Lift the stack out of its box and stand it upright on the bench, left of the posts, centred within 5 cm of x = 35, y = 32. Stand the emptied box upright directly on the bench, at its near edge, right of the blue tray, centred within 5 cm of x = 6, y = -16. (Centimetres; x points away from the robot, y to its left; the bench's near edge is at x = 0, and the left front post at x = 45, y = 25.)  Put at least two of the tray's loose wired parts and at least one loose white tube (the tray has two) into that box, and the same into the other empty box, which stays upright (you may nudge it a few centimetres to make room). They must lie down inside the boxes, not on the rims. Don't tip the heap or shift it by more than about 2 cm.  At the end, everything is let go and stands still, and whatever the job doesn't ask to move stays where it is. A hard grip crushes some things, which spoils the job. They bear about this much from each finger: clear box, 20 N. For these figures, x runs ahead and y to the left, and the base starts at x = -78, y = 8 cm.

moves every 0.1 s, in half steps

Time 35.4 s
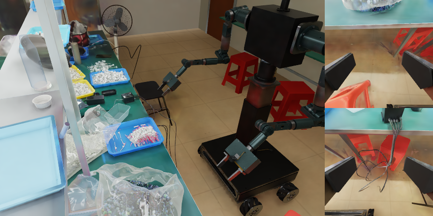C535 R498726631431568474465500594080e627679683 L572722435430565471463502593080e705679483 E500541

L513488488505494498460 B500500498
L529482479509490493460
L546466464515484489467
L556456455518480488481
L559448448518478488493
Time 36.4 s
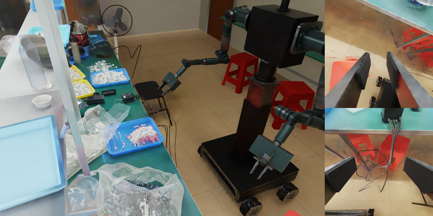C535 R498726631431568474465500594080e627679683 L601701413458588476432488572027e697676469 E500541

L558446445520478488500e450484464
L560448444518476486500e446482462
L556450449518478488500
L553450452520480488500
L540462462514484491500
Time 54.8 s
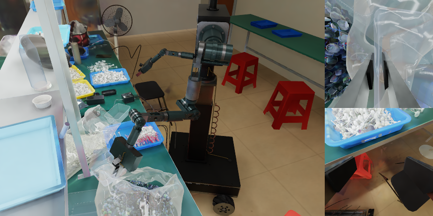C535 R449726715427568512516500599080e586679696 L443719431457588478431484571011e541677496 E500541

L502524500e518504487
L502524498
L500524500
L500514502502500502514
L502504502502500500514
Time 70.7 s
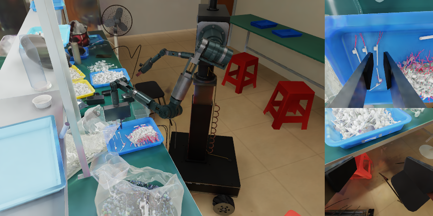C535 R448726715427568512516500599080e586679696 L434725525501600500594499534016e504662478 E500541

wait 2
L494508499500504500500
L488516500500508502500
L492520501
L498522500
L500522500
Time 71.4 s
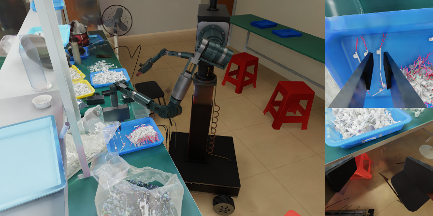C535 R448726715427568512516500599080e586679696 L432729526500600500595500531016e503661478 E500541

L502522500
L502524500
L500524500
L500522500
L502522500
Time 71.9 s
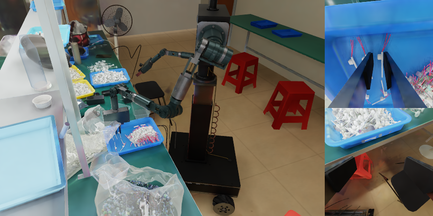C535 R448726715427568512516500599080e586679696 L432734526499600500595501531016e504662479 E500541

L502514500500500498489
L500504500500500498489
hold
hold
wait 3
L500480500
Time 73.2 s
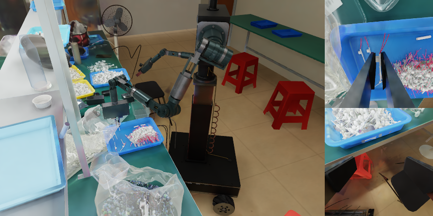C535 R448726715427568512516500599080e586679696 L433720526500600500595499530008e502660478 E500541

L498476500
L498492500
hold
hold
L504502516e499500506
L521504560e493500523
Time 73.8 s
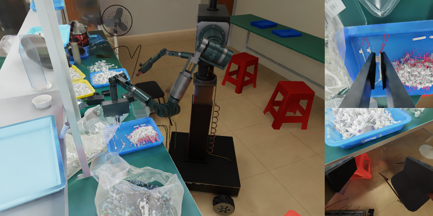C535 R448726715427568512516500599080e586679696 L434719529500600500595500531008e501660479 E500541

L543504611502500498500e488500544
L565502648e483498561
L579496664e480494572
L587492659e483492575
L583490637e486490571
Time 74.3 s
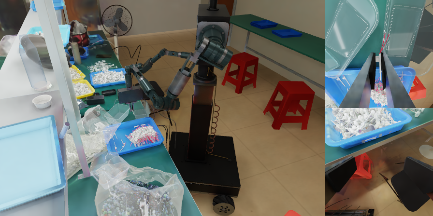C535 R448726715427568512516500599080e586679696 L452718566502600501595498532008e497659494 E500541

L570490605498502502500e489490558
L544492562e493492535
L518496526e498496514
L503500506
hold
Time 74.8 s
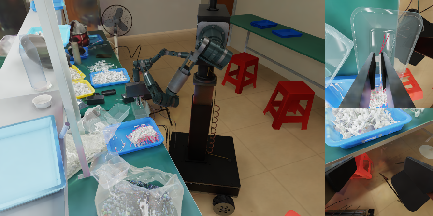C535 R448726715427568512516500599080e586679696 L460717578501600500595499531008e496658502 E500541

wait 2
L500510500
L498518500
L498522500e528522512
L498524500e533526517
L505526503
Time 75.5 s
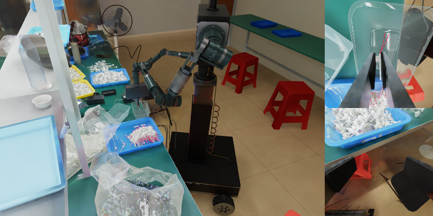C535 R448726715427568512516500599080e586679696 L459721578500600500595500531008e500660504 E500541

L502524500
L500522500
L500524500e522516509
L500524500e526518510
L504524501
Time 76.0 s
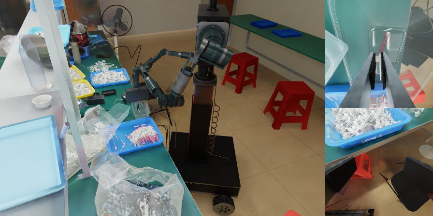C535 R448726715427568512516500599080e586679696 L459727578500600500595500531008e503663505 E500541

L502524500
L500524500
L500522500
L500522500
L500514500500500500509e513508504
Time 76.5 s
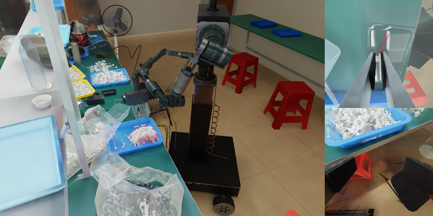C535 R448726715427568512516500599080e586679696 L458733578500600500595500531010e504664506 E500541

L502504500500500500509e511508504
hold
hold
hold
hold
L500478500
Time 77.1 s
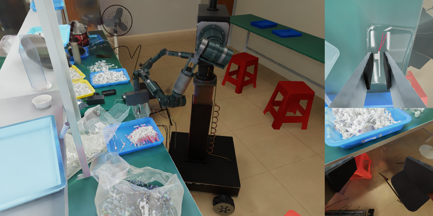C535 R448726715427568512516500599080e586679696 L459733578500600500595500531016e505664506 E500541

L500454500
L495432497
L493418493
L477426469500496502500
L463440443
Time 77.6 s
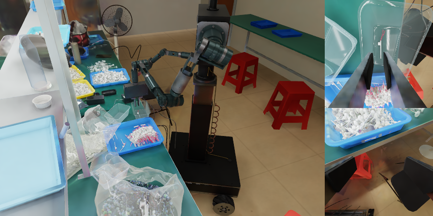C535 R448726715427568512516500599080e586679696 L457716573500600500595500532016e502662504 E500541

L457448432500494500500
L457448432500492500500
L457448432500494502500
L458448434500494502500
L466460449
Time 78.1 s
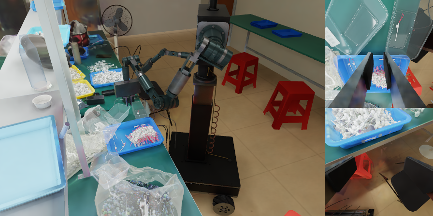C535 R448726715427568512516500599080e586679696 L446702556500600500593500537016e497659494 E500541

L474470461
L489486481
L495496495
hold
hold
L488518488502498500500e503504493
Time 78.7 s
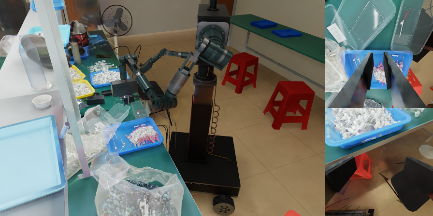C535 R448726715427568512516500599080e586679696 L443700552499600501593500538016e496658491 E500541

L457564454e511508478
L429612408500498498500e516510461
L426638370e521512452
L441628361e522510456
L466586398e516508469
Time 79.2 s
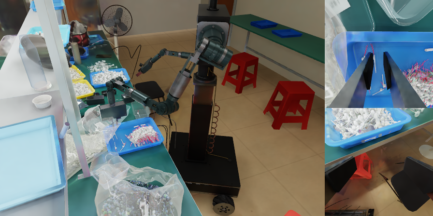C535 R448726715427568512516500599080e586679696 L427727526500600501592499539016e500660482 E500541

L489534457e506502487
L499506492
hold
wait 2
L500508502498498502500
L501516504
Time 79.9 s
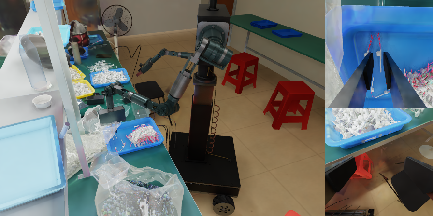C535 R448726715427568512516500599080e586679696 L426731523499600500592501540016e501660481 E500541

L503520504498498500500
L502520502
L500518500
L500518500
L502512500500500500489
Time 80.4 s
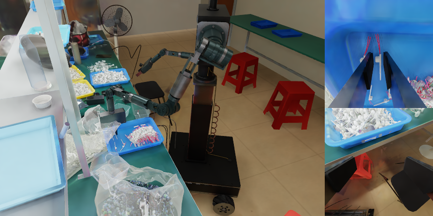C535 R448726715427568512516500599080e586679696 L426735523499600500592501540012e502661482 E500541

L502504500500500500489
hold
hold
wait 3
L498476502
L500452502
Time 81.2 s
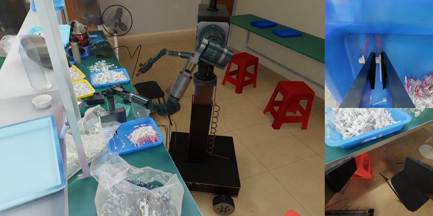C535 R448726715427568512516500599080e586679696 L427733524500600500592501540008e502661482 E500541

L503430508
L508416515
L524426539500504500500
L538442561
L535460555502504500500
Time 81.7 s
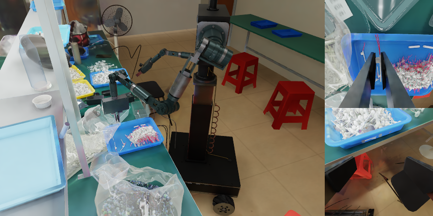C535 R448726715427568512516500599080e586679696 L432715532499600500592501539008e501660484 E500541

L526470541
L513486520
L503496508
hold
hold
L516508528e504504512
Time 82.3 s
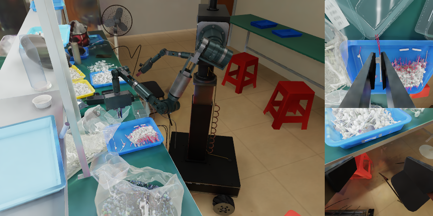C535 R448726715427568512516500599080e586679696 L435712537499600500592501538008e501661488 E500541

L556524593498500498500e511514543
L605536662e520520578
L634530694e529522597
L632516676504502499500e530516591
L593504620e523510561
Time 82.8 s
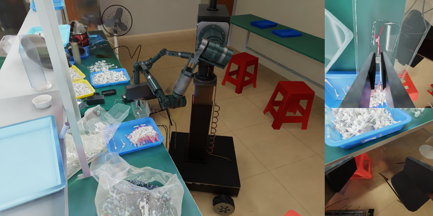C535 R448726715427568512516500599080e586679696 L462718576500600500592500538008e506665505 E500541

L540500549e510504527
L507500509
hold
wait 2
L500510500
L502520500500502502500
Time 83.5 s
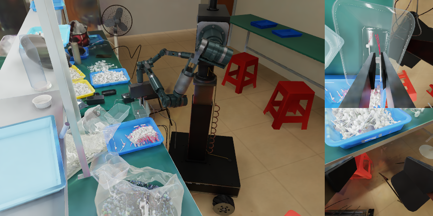C535 R448726715427568512516500599080e586679696 L465719579500600500592500538008e508666508 E500541

L502526498
L504526497
L502526498
L502526500
L502526500
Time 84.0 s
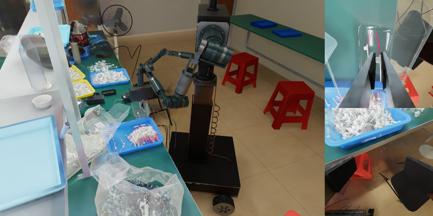C535 R448726715427568512516500599080e586679696 L465726579500600501593500538008e509667506 E500541

L500526498
L500526498
L500524500
L500524500
L500526500e513508506
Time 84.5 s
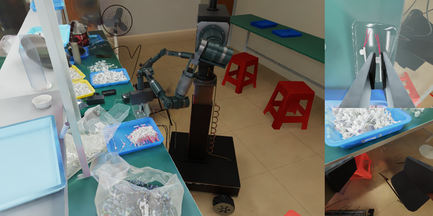C535 R448726715427568512516500599080e586679696 L465733579499600500593500538008e510667506 E500541

L502514500500500500509e513506506
L504504501500500500509
hold
hold
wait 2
L500476500
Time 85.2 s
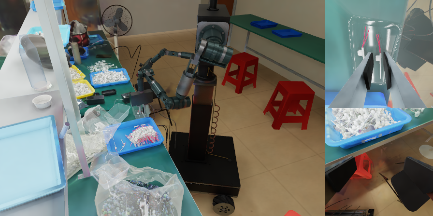C535 R448726715427568512516500599080e586679696 L466733579499600500593501537016e511668506 E500541

L500454500
L498432498
L497418492500504500500
L486428464502516500500
L478440437502526502500
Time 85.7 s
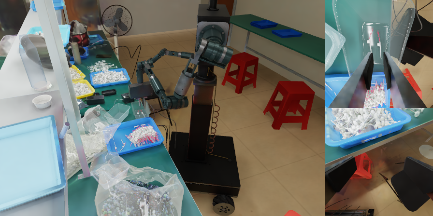C535 R449726715427568512516500599080e586679696 L465716574500600501596499529016e508666503 E500541

L474446423500530502500
L476448423498530500500
L476448423498530500500
L476448425500530502500
L479460441500522502500
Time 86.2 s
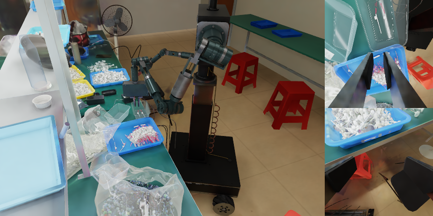C535 R449726715427568512516500599080e586679696 L460703554500600501600500502016e502662488 E500541

L485472456500514500500
L493486479500508500500
L497496492
hold
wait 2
L497504496e502500498
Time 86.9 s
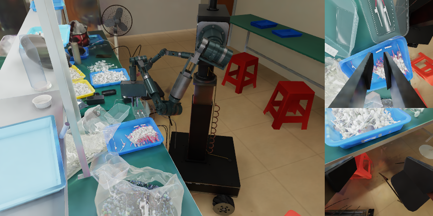C535 R449726715427568512516500599080e586679696 L458700550500600500600500497016e501661483 E500541

L492512485500504500500e506504489
L485522466502508498500e513506478
L480534448501510496500e519508467
L476542433501512496500e524508460
L471546417502514498500e529508453
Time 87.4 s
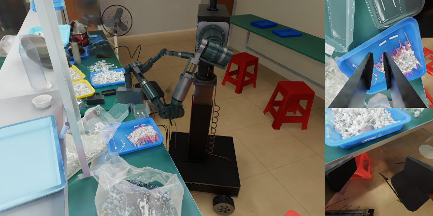C535 R449726715427568512516500599080e586679696 L453707538502600502599499486016e505662476 E500541

L469550406502516498500e533508450
L472550397500516498500e535506448
L473546391500516500500e535504448
L477544388498516502500e537502450
L481538392498516502500e534498454
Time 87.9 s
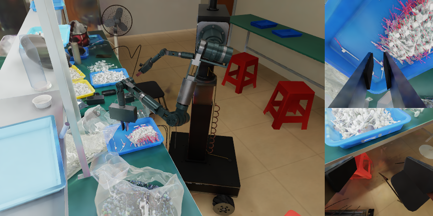C535 R449726715427568512516500599080e586679696 L445719511502600502595499470016e513663464 E500541

L485530401498514502500e528496459
L487522415496512503500e523496468
L492516436496508501500e517496477
L496510462498504500500e510498486
L498504484e505500493
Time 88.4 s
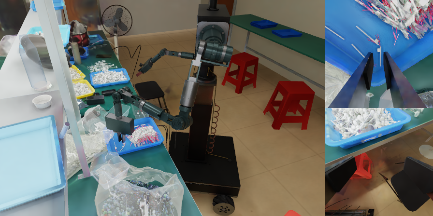C535 R449726715427568512516500599080e586679696 L443724495500600500592500462016e518662457 E500541

hold
hold
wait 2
L502508502502504500500
L505518503502508500500
L504524499
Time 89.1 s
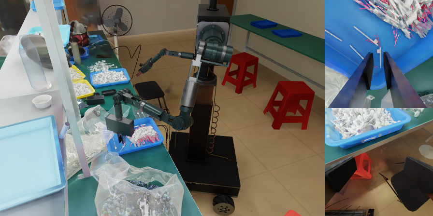C535 R449726715427568512516500599080e586679696 L443726495500600501591500459016e519662456 E500541

L502524500
L500522500
L500522500
L500522500
L502524500
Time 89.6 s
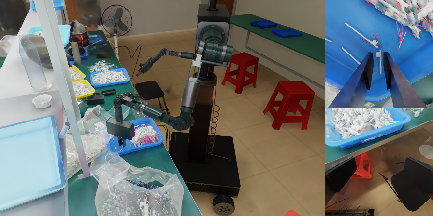C535 R449726715427568512516500599080e586679696 L443732494500600500591500459016e520663457 E500541

L502524500
L502522500
L500512500500500500489
L500504500500500500489
hold
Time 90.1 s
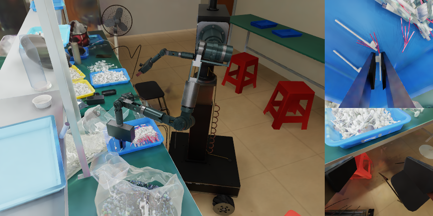C535 R449726715427568512516500599080e586679696 L443735494500600500591500459008e520664457 E500541

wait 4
L500476500
L500452500
L497430509
L495416517
L489424546
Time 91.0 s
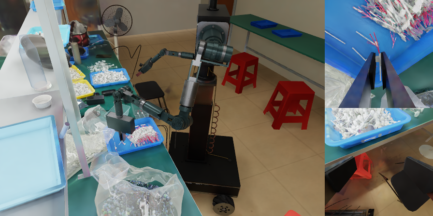C535 R449726715427568512516500599080e586679696 L444721497501600500591499459008e517662458 E500541

L485440571
L488456567
L489468548
L496484525
L497494509
